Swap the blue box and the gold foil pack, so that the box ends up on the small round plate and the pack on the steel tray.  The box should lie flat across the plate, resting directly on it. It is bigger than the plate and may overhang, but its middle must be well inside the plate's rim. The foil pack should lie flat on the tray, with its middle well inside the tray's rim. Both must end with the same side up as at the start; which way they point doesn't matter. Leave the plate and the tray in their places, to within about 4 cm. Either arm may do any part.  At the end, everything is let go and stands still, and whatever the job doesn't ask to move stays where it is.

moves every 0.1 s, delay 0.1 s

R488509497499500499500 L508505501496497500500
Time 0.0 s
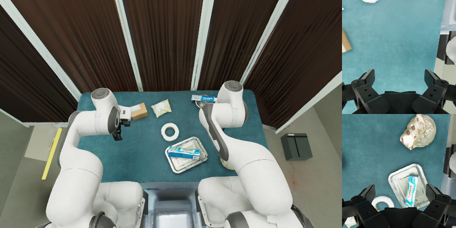C561 R557724353499600497502497400085e560638237 L429726346500600496505496400085e436638231

R476517494498501497500 L517510502492495499500
R471522493498501497500 L521513504490495499500
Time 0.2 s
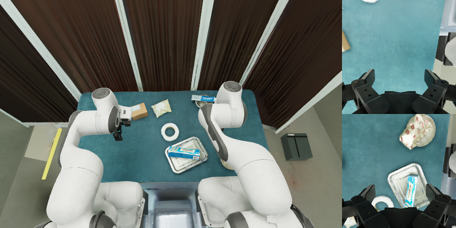C561 R553727352501600496501496400085e560638237 L432728346500600491509491401085e436636235

R473520495499501497500 L520511505491494499492
R475519495499501498500 L519510502491493499492
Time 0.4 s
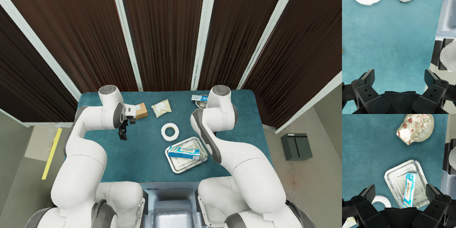C561 R548731351503600495500495400085e559637238 L436731347502599484513484402082e436634241

R473519494498501497500 L520510502491494499494
R472521493498501497500 L520511504490495499500
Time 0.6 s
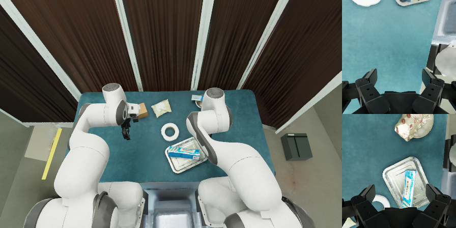C561 R542735349505600494500494400085e559637240 L440733347503598478517478404077e436632247

R473520494498501497500 L520511504490494498500
R474519494 L519510503491494498500
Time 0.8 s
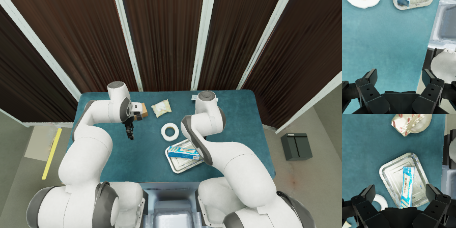C561 R537739347507599492499492400085e558636242 L444735348506596471521471407077e436631254

R473519494498501498500 L520510503491494498492
R473520494498501497500 L520510502491494497492
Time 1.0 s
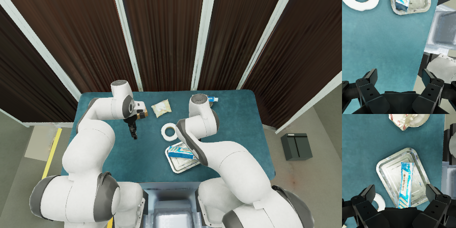C561 R532743346508599491498491400085e557635245 L447737348508594466524465410074e436630260

R472520494498501497500 L520510503491495497495
R471520495499501497500 L519511503491494497500
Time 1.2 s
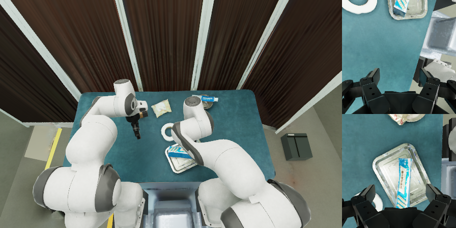C561 R526747344511599490498490401085e556634248 L451740349512591460527459413068e436630266

R474518495498501498500 L520510503491494497500
R475518495498500498500 L518510503492495497500
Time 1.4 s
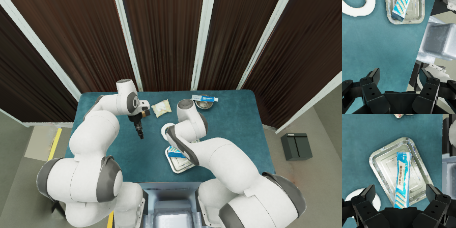C561 R521751343513599489497489401085e555632253 L455742349516588455530453417069e436630272

R484511497 L511506502495497499500
R488508498499501499500 L510504502496497499492
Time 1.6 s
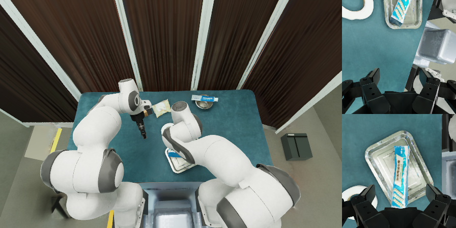C561 R517754342514598488497488401085e554632256 L458744350518586452531449420069e436631275

R488507497499501498500 L510503501496497498492
R485510497 L510505502496497498495
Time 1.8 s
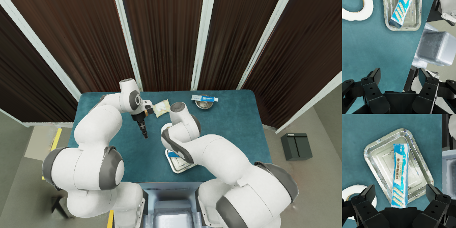C561 R515755341515598487496487401085e553631258 L460744350520585451532447422061e436631278

R488508498 L508505502496498499500
R494506499 L507502501497498499500
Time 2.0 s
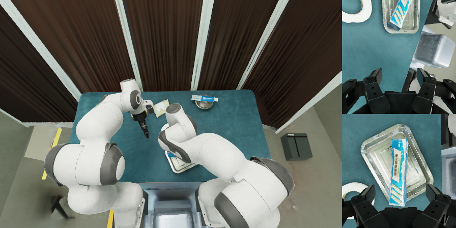C561 R512757340515598487496487401085e552631260 L461746351522583449533444424061e436631280

R494505499499500499500 L506502501498498499500
R493505499 L505503501498499499500
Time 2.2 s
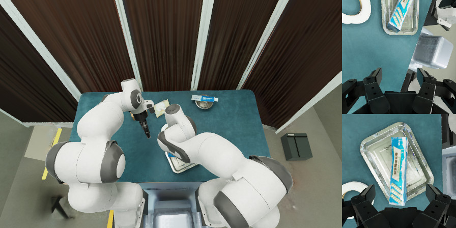C561 R511758340515598486496487401085e552631262 L462746350523582448533443425061e436632281

R493504499 L505503501498499499500
R494504499 L505503501
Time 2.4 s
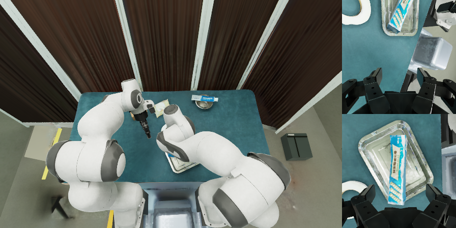C561 R510759340516598486496486401085e551631263 L463747351524581447533442426061e436632283

R495504498500500499500 L504502501498498499500
R497503499 L503500501
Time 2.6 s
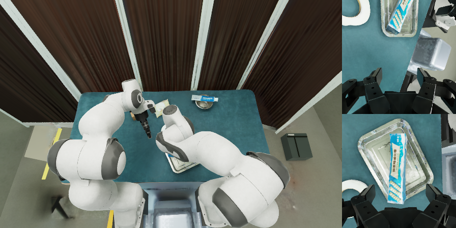C561 R509759339516598486495486401085e551631263 L464747351524581446534441427061e436632284

R499501501
hold
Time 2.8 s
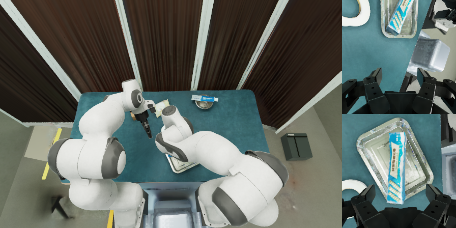C561 R509759339516598486495486401085e551631264 L464747351525580446534441427061e436632284

hold
hold
hold
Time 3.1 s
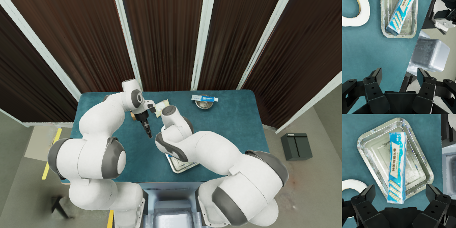C561 R509760339517598486495486401085e551631264 L464747351525580446534440427061e436632284

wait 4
R505514499
R510528497500502500500
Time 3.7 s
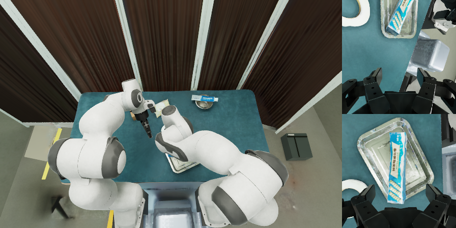C561 R509760339517598486495486401085e550631266 L464747351525580446534440427061e436632284

R511532497
R510530498
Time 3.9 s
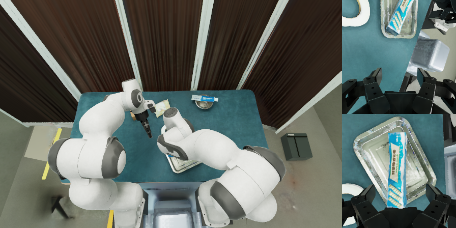C561 R512768339516597485494486401085e549631270 L464747351525580446534440427061e436632284

R509528498500501500500
R510529497
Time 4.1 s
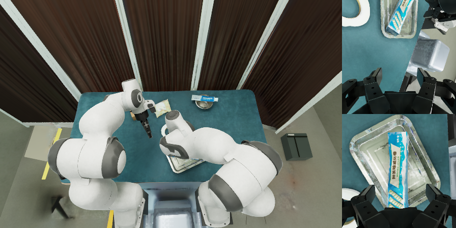C561 R514773338516597485493486401085e549631275 L464747351525580446534440427061e436632284

R508531497
R506531497
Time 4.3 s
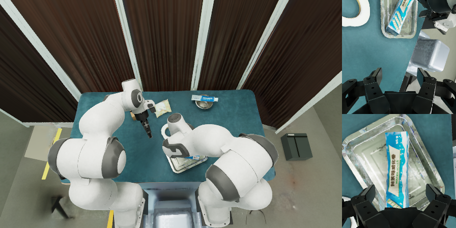C561 R516780338516597484493485401085e548631281 L464747351525580446534440427061e436632284

R504523496
R503518497
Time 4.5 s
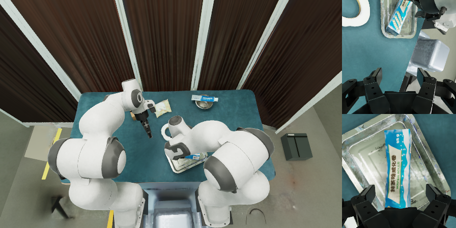C561 R517786336516597484493485401085e547632286 L464747351525580446534440427061e436632284

R502513499
R502511498501501500460
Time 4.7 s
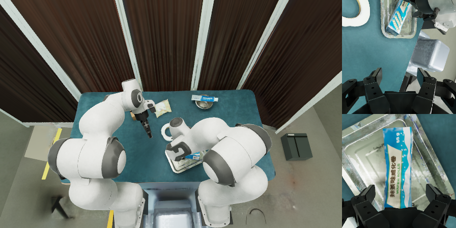C561 R517788336517597485493486401085e547633290 L464747351525580446534440427061e436632284

R502506499500501500460
R501498502501500500460
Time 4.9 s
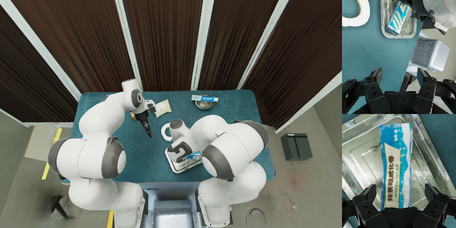C561 R518790336516597484491485401073e547634292 L464747351525580446534440427061e436632284

R500498500501499500460
R500499498500500500460
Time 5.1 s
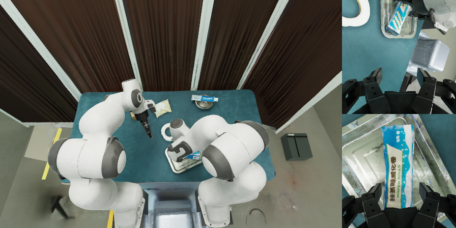C561 R517789337516598485492486401056e547633292 L464747351525580446534440427061e436632284

R500499499500500500460
R500494500500500500460
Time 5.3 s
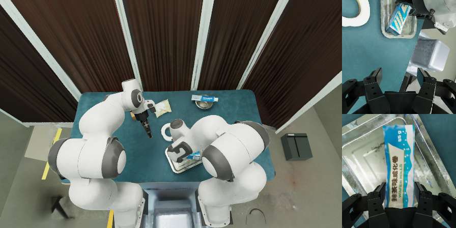C561 R518789336516597485492486401045e547633291 L464747351525580446534440427061e436632284

R499490500500500500460
R500479499500500500460
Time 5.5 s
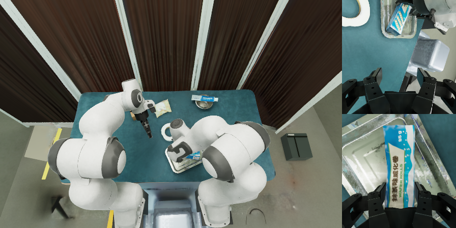C561 R518788337516598485492486401045e547633289 L464747351525580446534440427061e436632284

R500472498500500500460
R500465499
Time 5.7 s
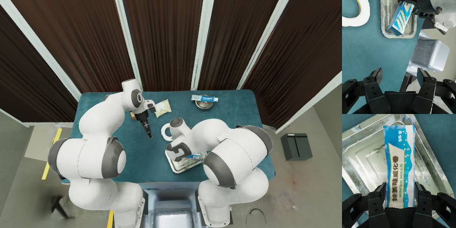C561 R518782337516598485492486401045e548632282 L464747351525580446534440427061e436632284

R500464499
R499471499
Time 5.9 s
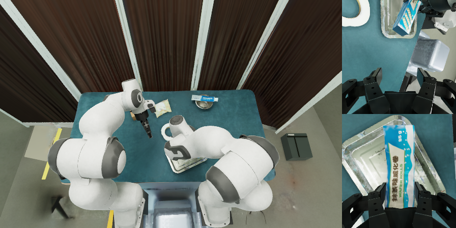C561 R517775336516598485492487401045e549631273 L464747351525580446534440427061e436632284

R505474499499501500490 L514504501
R510475499499503500490 L529508501499499500500
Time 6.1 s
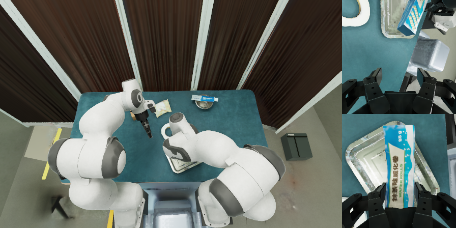C561 R518770336517597485491486401045e550631266 L465747351526580446534440428061e437632285

R514471499500504500490 L539512502498499500500
R508480499 L525508502
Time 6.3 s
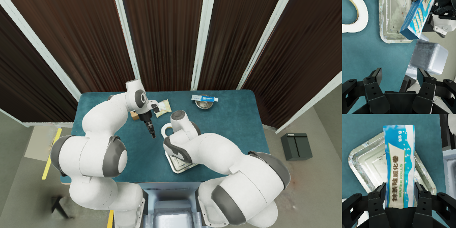C561 R521764337516597484488486402045e552631260 L474750351526579445534439429061e438633288

R517493498500505500490 L520506503499499499500
R527502498499510500490 L525506503499498499500
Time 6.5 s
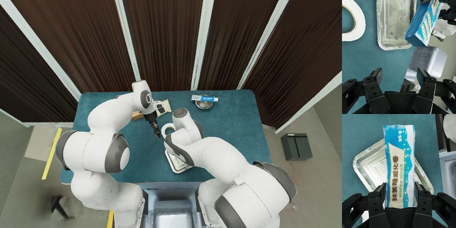C561 R523762336516597484485486402045e553632257 L477751352527579444535438430061e439634290

R538500499499512500490 L538511501498499499500
R524497500500506500490 L527509502
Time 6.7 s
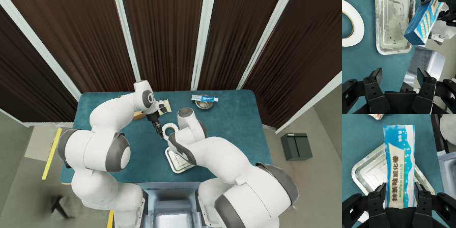C561 R531762336514597482476486404045e553632255 L485753352528577443535437431061e440635293

R521498499500506500490 L522506503499499499500
R526500499500509499490 L524505503
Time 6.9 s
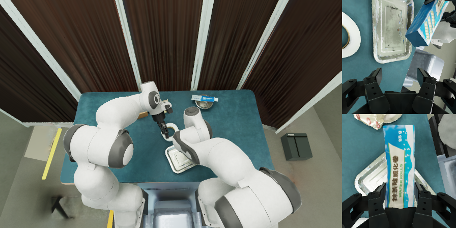C561 R534762336514597481472486405045e553632253 L489754353529577443535436432061e441636296

R538500499500511499490 L536510501498499499500
R525500500500506500490 L527510501
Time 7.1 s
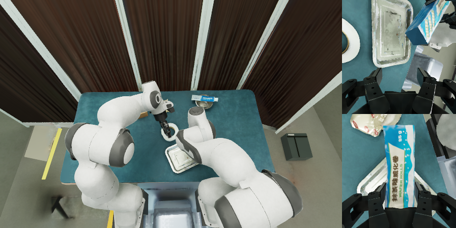C561 R542762336513597480464486408045e553633252 L496756353529576442535435433061e442637298

R521500499500506500490 L522507503499499499496
R526500499500509499490 L524506504499498499500
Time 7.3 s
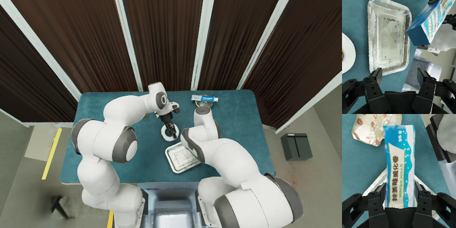C561 R545762336512597480461486409045e553633251 L500757354530575441535434434060e444639301

R538500498500511499490 L537509502
R526499499500506500490 L527509501499499500500
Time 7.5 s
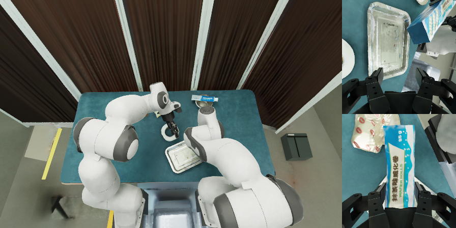C561 R553762336511597479453486413045e552633251 L507759354531574441535433435057e445640304

R522499499500506500490 L523507502
R526500500500509499490 L524506503499498499500
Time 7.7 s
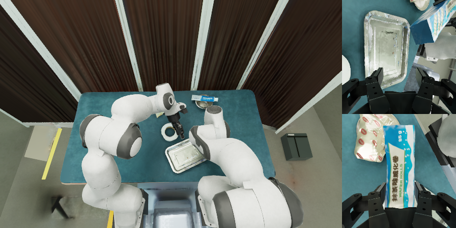C561 R556762336510597478450486415045e552633251 L511760354532574440535432435057e447642306

R538500499499511499490 L537510503498499499500
R525500499499506500490 L527509501
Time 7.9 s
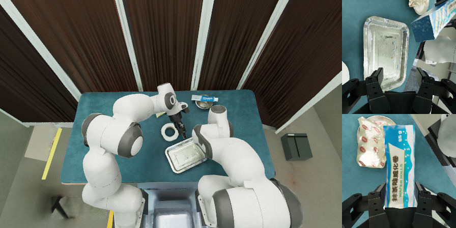C561 R565762335509597477442486420045e551633252 L519762355533572439535431437057e448644309

R521500500500506500490 L522507503499499499500
R526500501500509499490 L524505503
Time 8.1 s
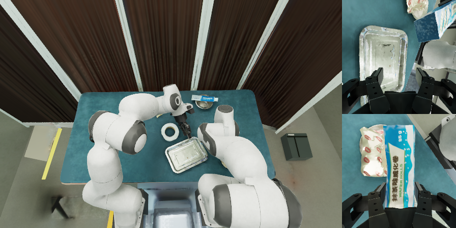C561 R567762335508597477439486422045e551633253 L522763355534572439535430438057e450647312

R538500499500511500490 L537509502498498499500
R525501501499507500490 L527509501
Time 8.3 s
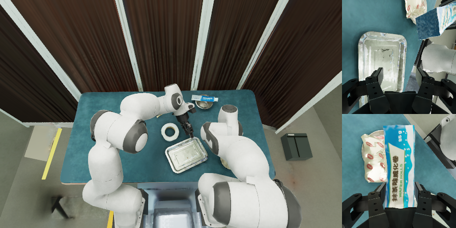C561 R576762335506597476432486428045e551632254 L530765355535571438535429439057e452649314

R521500501499506500490 L523508503
R526500501499508499490 L524506504499499499500
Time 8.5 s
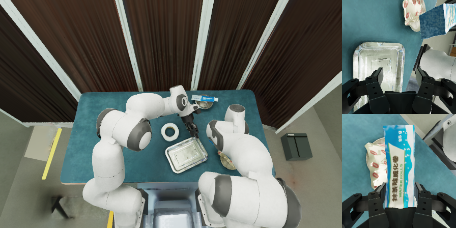C561 R578762335505597475430486430045e551632257 L534766356536570438536428440057e454652317

R538500499500511500490 L537509502
R526500500500507500490 L527509501
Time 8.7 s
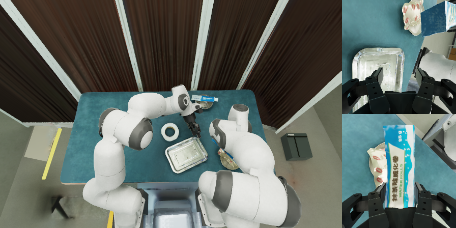C561 R587762335503597475424486437045e552631259 L541768356537568437535427441057e457655319

R521501500500506500490 L523507503499499500496
R525500500499509499490 L525505503499498499500
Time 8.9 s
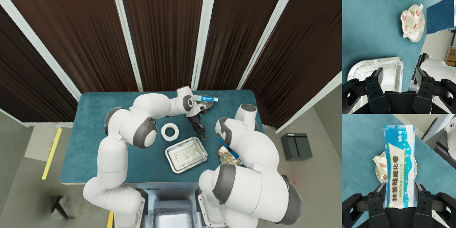C561 R590762335502597475421486440045e553631262 L545769357537568437536427442055e459658321

R538501499499511500490 L537510502498498499500
R527501501499506500490 L526509500
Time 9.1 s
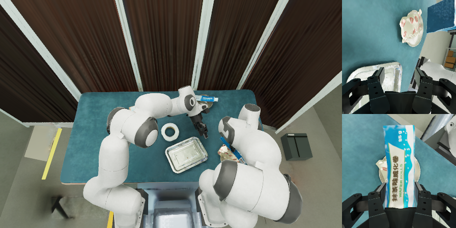C561 R598762335500597474416486447045e555631265 L553771357539567437536426443053e461661323

R522500501499506500490 L524506502499500499500
R525500500500509499490 L525505504499499499500
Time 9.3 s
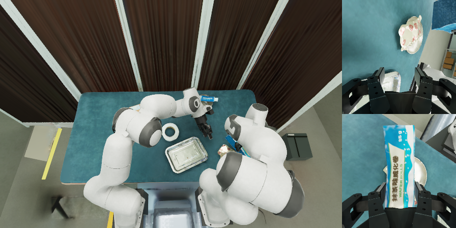C561 R601763335500596474414486450045e557630268 L557772358540566437535425444053e464664325

R538500499499511500490 L536510502498499499500
R527501500499507500490 L527509500
